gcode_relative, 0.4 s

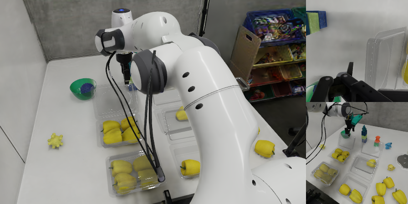R 800 113 223, 9 2 -100, -100 1 -9, 87. Camera -112 214 860, 73 -19 -66, -26 -97 0

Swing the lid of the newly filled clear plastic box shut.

G91 G1 X1.8 Y-1.3 Z-7.9 A0.0 B0.0 C0.0 S87.8
